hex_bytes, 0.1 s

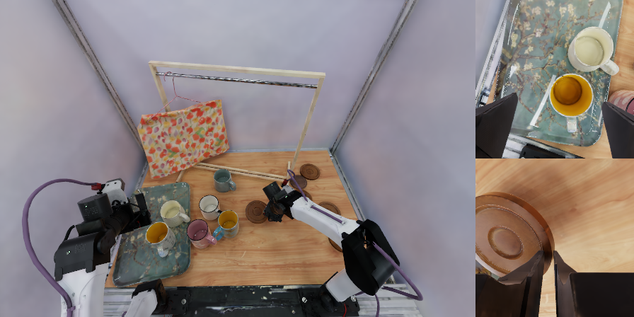R 116 794 355, -5 91 40, 84 25 -47, 12. L -366 592 263, -21 66 72, 96 0 29, 90. Camera 873, -2 75 66, 100 3 0

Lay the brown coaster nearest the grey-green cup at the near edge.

7B785E7A17F07FA804FFF800800800800800800000
